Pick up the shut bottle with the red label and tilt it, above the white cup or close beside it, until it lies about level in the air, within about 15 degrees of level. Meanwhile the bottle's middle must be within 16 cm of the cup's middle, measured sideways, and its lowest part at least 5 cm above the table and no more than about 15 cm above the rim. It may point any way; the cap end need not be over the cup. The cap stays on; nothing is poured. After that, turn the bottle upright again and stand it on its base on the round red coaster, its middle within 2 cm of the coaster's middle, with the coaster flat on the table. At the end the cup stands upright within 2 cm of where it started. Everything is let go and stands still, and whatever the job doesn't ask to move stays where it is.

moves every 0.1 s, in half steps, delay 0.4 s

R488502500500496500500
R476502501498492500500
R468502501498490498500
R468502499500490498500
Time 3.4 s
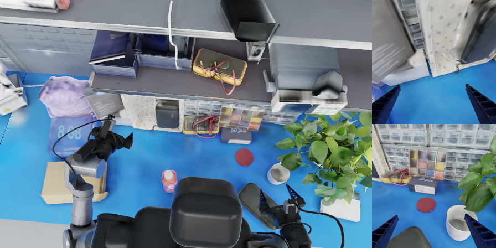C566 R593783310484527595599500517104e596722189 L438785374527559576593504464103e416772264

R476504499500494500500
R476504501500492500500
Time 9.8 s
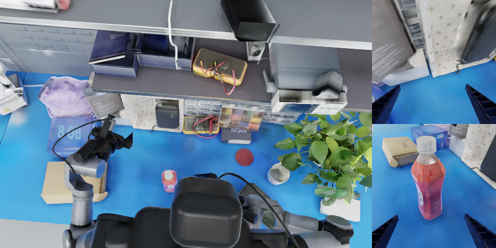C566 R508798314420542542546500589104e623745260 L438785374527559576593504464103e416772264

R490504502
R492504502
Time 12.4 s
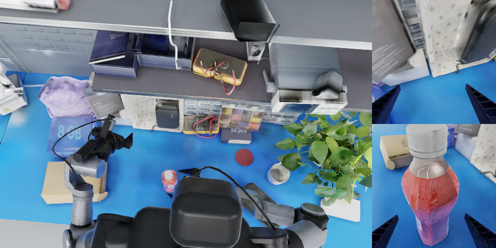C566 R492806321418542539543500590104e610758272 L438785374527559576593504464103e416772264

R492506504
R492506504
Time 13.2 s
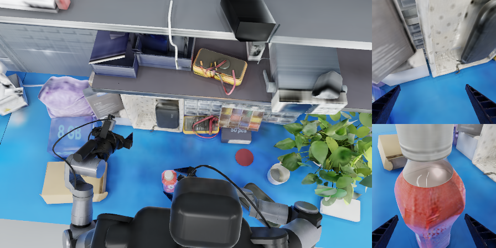C566 R488808323418542539543500590104e606760274 L438785374527559576593504464103e416772264

R492504504
R494506504
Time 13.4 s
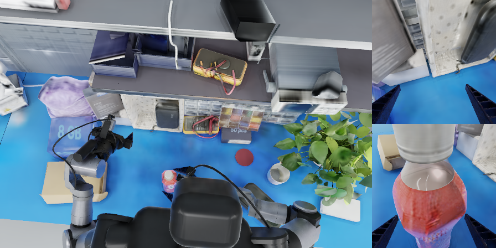C566 R487809323418542539543500590104e605761274 L438785374527559576593504464103e416772264

R496504502
R498502500500500500460
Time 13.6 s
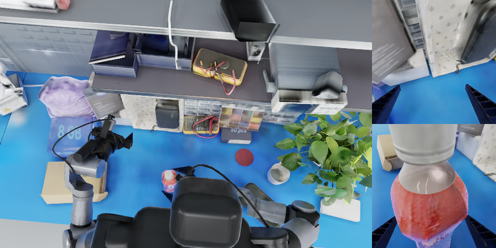C566 R486809323418542539543500590104e604761275 L438785374527559576593504464103e416772264

R498500500500498500460
R498500500500500500460
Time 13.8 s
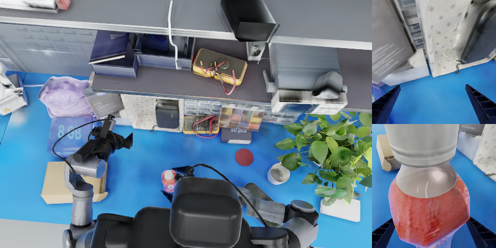C566 R486809324418542539543500590104e604762275 L438785374527559576593504464103e416772264

R500498500500500500460
R500500500500500500460
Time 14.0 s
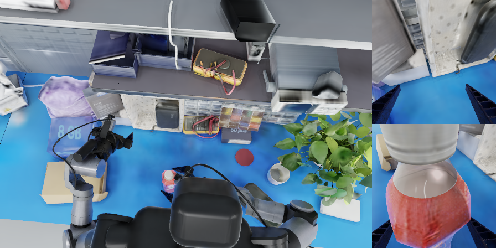C566 R485810324418542539543500590097e603762275 L438785374527559576593504464103e416772264

R500500500500500500460
R500500500500500500460
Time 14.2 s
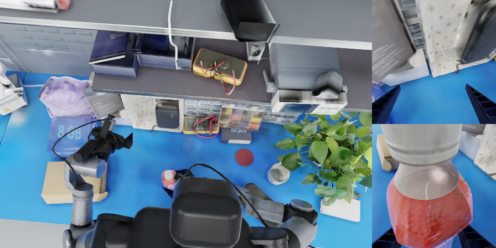C566 R485810324418542539543500590066e603762276 L438785374527559576593504464103e416772264

hold
hold
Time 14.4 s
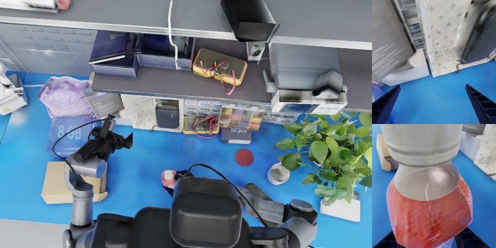C566 R485810324418542539543500590061e603762276 L438785374527559576593504464103e416772264

hold
hold
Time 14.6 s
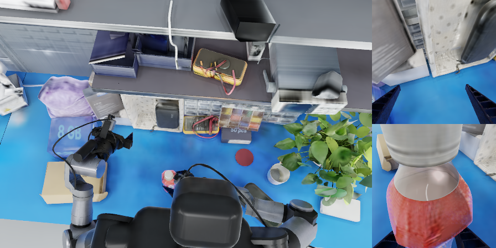C566 R485810324418542539543500590061e603762276 L438785374527559576593504464103e416772264

R508474502
R514450502
R516448505502502502490
R518464505502504502490
R524480505500506500490
R522478505500506502490
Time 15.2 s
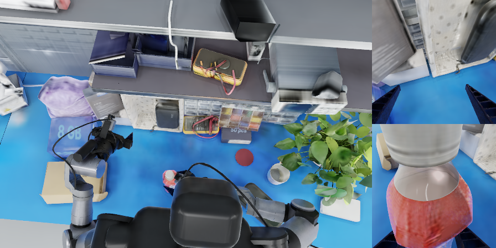C566 R487808324419543539543500590061e605760276 L438785374527559576593504464103e416772264

R522478505502506502490
R524478505502506502490
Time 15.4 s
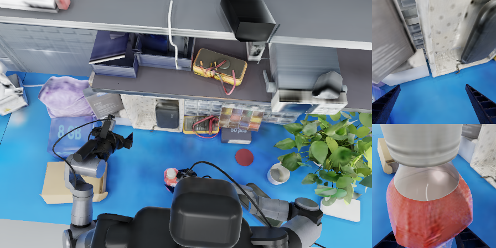C566 R489804324419543540544500590061e607758276 L438785374527559576593504464103e416772264

R524478505500506502490
R522480505500506502490
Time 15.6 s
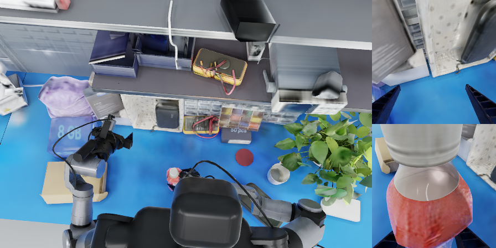C566 R491802325420543541546500589061e609757275 L438785374527559576593504464103e416772264

R522482505502508502490
R524486505502508500490
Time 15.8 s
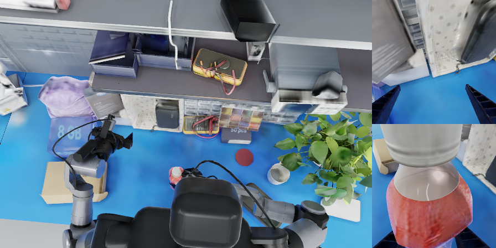C566 R494801325421543543548500588061e610756273 L438785374527559576593504464103e416772264

R526486505500506500490
R526486507502506502490
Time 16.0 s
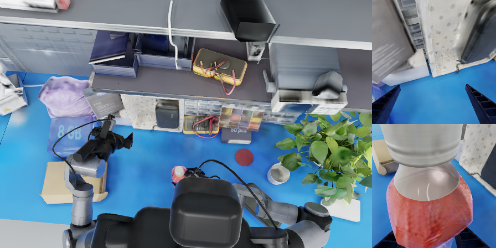C566 R496799325422543545550500587061e612755272 L438785374527559576593504464103e416772264

R526486505502508502490
R526486503500508502490
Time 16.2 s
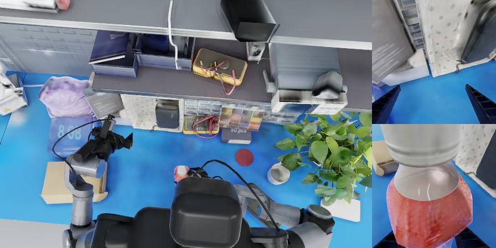C566 R499798326423543547552500585061e614755270 L438785374527559576593504464103e416772264

R526486505500506502490
R526486507502506502490
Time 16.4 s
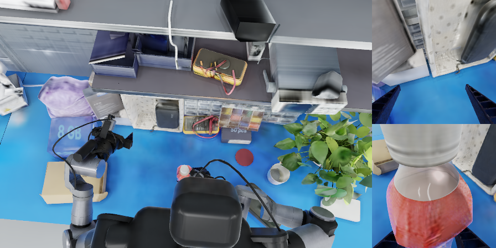C566 R502798326424543549554500584061e615754268 L438785374527559576593504464103e416772264

R514488504
R514490504502504502490
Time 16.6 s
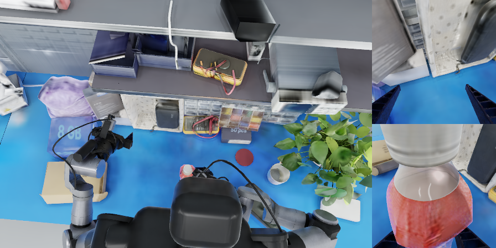C566 R505797327426543551557500582061e616753265 L438785374527559576593504464103e416772264

R522488505502506502490
R528490505500508500490
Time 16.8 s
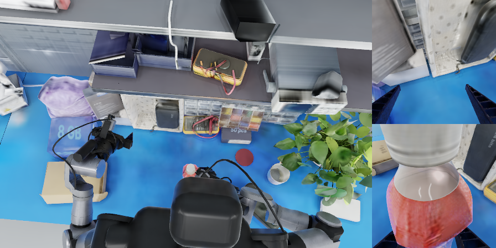C566 R508796327427543553559500581061e618751263 L438785374527559576593504464103e416772264

R526488505500506500490
R526488505502506502490
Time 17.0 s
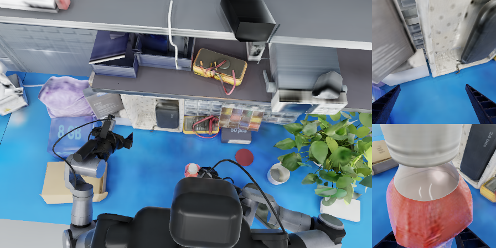C566 R510796327428543554560500580061e619751262 L438785374527559576593504464103e416772264

R526490505502508502490
R526490505500508502490
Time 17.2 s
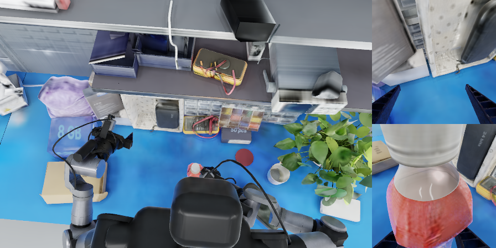C566 R512796328429543556562500579061e620750260 L438785374527559576593504464103e416772264

R528490507502506500490
R528490507502506500490
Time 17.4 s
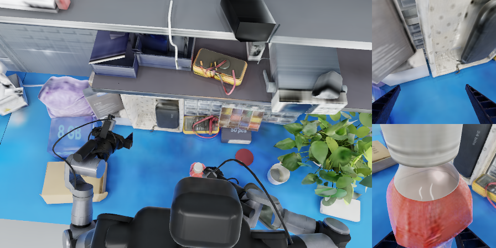C566 R515795328430543557564500577061e621748258 L438785374527559576593504464103e416772264

R526490505502508502490
R526490505502508502490
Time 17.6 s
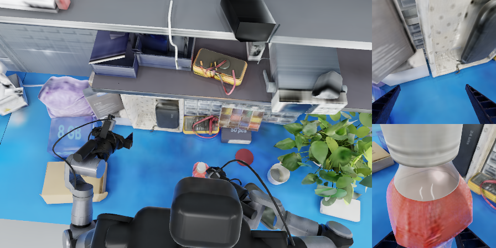C566 R518795329432543559566500575061e622747256 L438785374527559576593504464103e416772264

R526492503500506500490
R528490505502506500490
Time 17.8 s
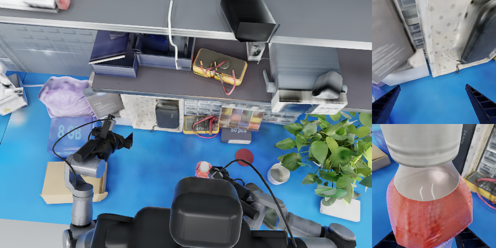C566 R521794329434543561568500574061e623746254 L438785374527559576593504464103e416772264

R526488505502506502490
R526492505500506502490
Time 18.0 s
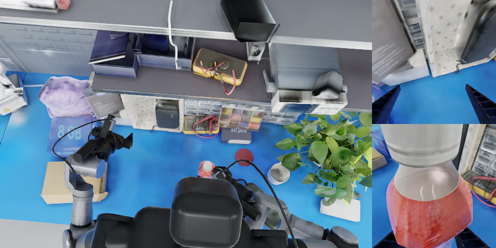C566 R524794330435543563570500572061e624745251 L438785374527559576593504464103e416772264

R526492507502506500490
R516492505
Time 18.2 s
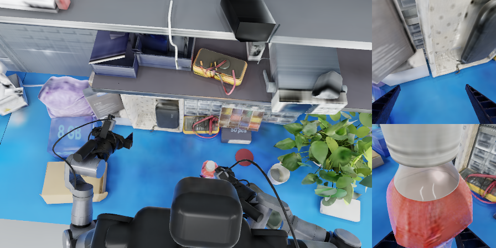C566 R527794330437543565571500570061e624743249 L438785374527559576593504464103e416772264

R516492503502504502490
R522490503502506502490
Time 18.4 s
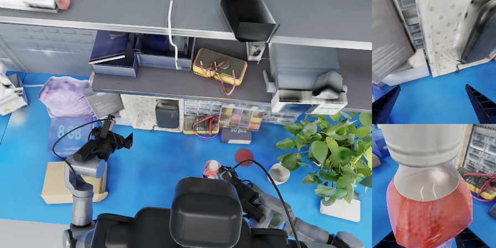C566 R530793330438543566573500568061e625742247 L438785374527559576593504464103e416772264

R528494505500508500490
R526492505500506500490
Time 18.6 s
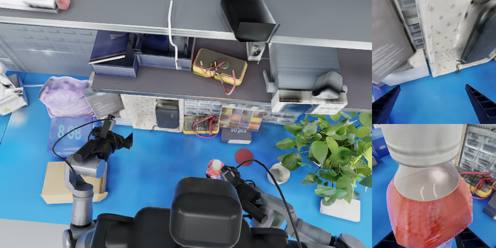C566 R533793331440543567575500567061e626741246 L438785374527559576593504464103e416772264

R526492505502506500490
R528492505502506500490
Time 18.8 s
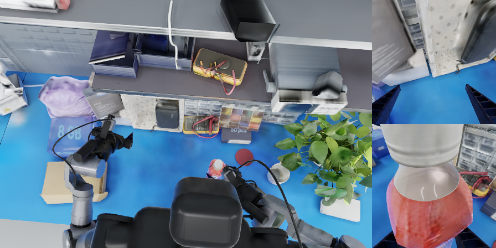C566 R535793331441542569576500565061e626740244 L438785374527559576593504464103e416772264

R528492505502508502490
R528492507502508500490
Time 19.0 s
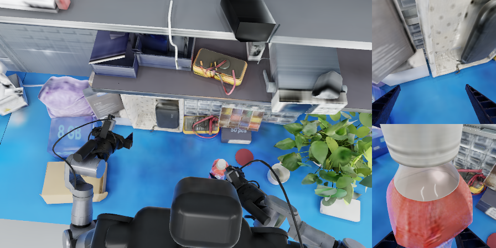C566 R538793331443543570577500563061e626739243 L438785374527559576593504464103e416772264

R528494507500508502490
R528494507500506502490
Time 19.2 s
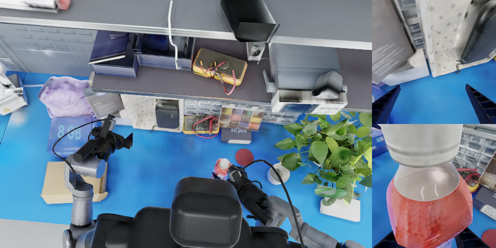C566 R541793332445543571579500561061e626737241 L438785374527559576593504464103e416772264

R528496505500506500490
R530496505502508500490
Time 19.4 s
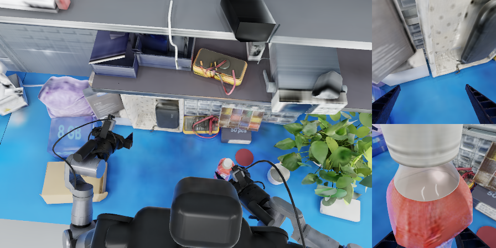C566 R544792332447543573581500559061e627736239 L438785374527559576593504464103e416772264

R530494507502508500490
R528494507500508502490
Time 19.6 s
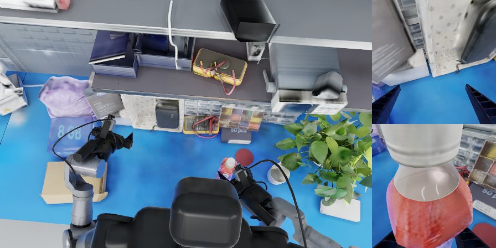C566 R547792333448543574582501557061e627735237 L438785374527559576593504464103e416772264

R528494507500506502490
R530496505500506500490
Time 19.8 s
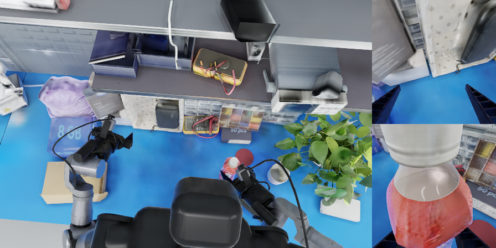C566 R550792333450543575584501555061e627734236 L438785374527559576593504464103e416772264

R518496503
R516496503500506502490
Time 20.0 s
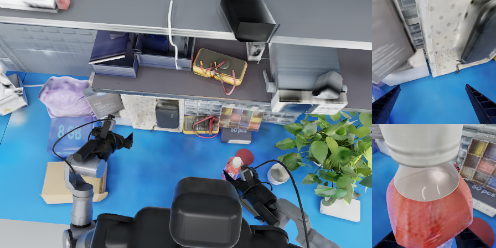C566 R553792334452543577585501552061e626733234 L438785374527559576593504464103e416772264

R524496505500510506490
R530496507498510506490
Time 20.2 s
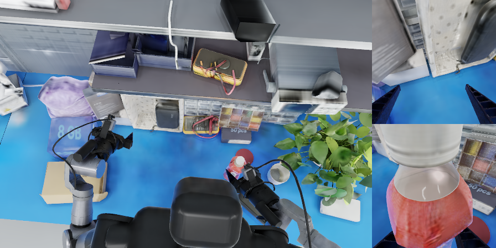C566 R555792334454543578586502550061e627732233 L438785374527559576593504464103e416772264

R530496507498510506490
R528494507498510506490
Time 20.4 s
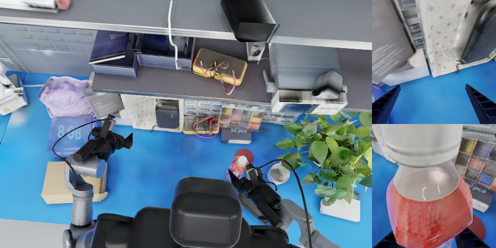C566 R557792334455543578587502549061e626732231 L438785374527559576593504464103e416772264

R528496505498510506490
R526494507500508504490
